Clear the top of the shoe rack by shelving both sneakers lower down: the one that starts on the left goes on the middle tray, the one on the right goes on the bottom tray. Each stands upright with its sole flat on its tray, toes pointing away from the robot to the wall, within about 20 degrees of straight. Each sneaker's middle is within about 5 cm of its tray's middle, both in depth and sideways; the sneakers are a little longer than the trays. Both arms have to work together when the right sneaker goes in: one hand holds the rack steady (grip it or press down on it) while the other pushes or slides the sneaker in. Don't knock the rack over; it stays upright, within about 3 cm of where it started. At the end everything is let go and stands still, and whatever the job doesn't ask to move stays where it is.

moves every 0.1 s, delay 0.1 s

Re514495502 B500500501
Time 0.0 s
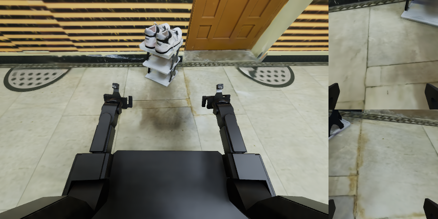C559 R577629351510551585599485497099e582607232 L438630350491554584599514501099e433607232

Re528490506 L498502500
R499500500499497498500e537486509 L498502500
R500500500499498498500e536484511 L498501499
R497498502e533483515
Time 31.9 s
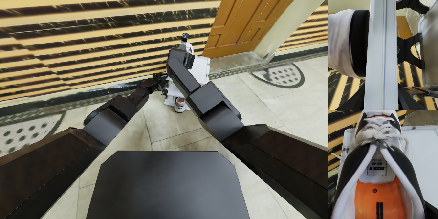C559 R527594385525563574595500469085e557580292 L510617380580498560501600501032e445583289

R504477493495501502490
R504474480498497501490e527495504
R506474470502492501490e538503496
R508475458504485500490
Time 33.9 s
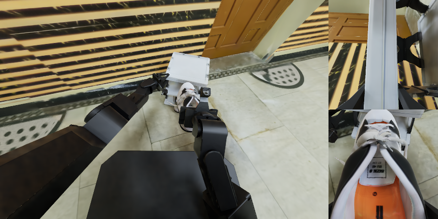C559 R534604304504571570600502493085e562610214 L510618381580499560501600500032e446582291

R506540509498500499490 L499503497
R509531511497501499490 L499502498e505498499
R508513510e511496508 L500502499e506497500
R506498507e508496508 Le506497500
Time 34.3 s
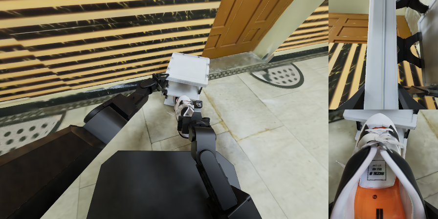C559 R535619306503574567600502494085e567609210 L510618381580499560501600501032e446582290

R502490506503499499490 Le506497500
R498490504 Le506498500
R498490504 Le506498500
R498490504 Le506498500
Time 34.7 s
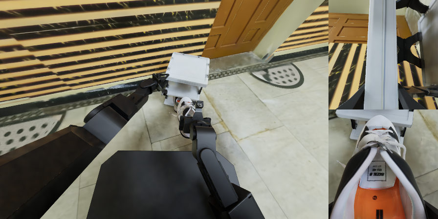C559 R537620307505575566600500492085e569609211 L510618381580499560501600501032e446582290

R498490503 Le506498500
R499492502 Le506497500
R500493501 Le506497500
R500495501 Le506497500
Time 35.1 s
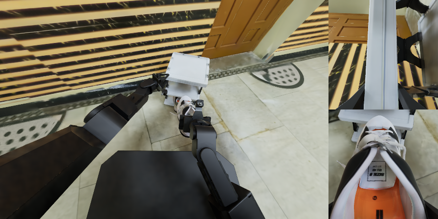C559 R537618307504574568600501493085e569609212 L510618381580499560501600501032e446582290

R500497500 Le505497500
Le505497500
Le505497500
Le505497500
Le505497500
Le505497500
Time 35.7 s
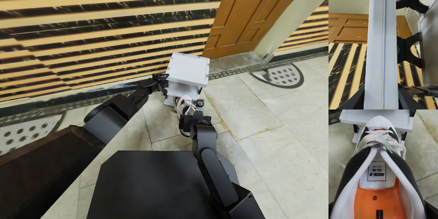C559 R536617307504573568600501493085e569609213 L510618381580499560501600501032e446582290

R500498509
R501496518
R502496529
R502501532
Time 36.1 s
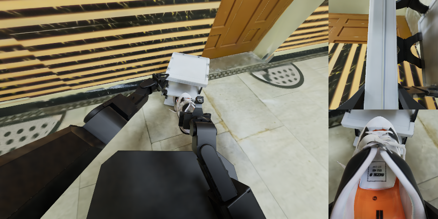C559 R536615312503572569600501494085e569610217 L510618381580499560501600501032e446582290

R506511534499501499490
R506518535500501499490
R506529532500502499490
R506538529499502499490e504497518
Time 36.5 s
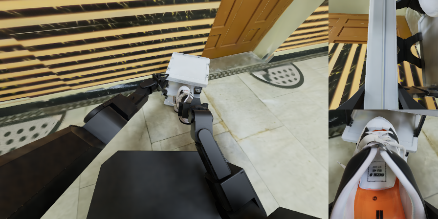C559 R536617325503569572600501495085e570610227 L510618381580499560501600501032e446582290

R506545523498501499490e504497514
R505546520
R506540522498501499490
R507533529499502499490
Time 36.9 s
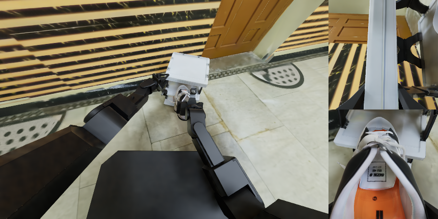C559 R536629336502566575600501496085e570609233 L510618381580499560501600501032e446582290

R509526533498503499490
R507523532497502500490
R505519530497502500490e499492531
R506517529496502500490e500491531
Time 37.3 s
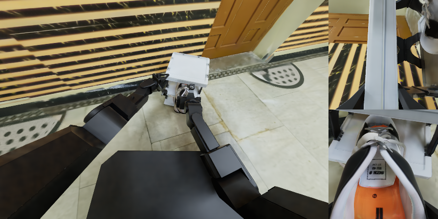C559 R538633349503563578600501495085e569608243 L510618381580499560501600501032e446582290

R505514527496501499490
R504513525497501499490
R504512523497501500490
R503511522497501500490
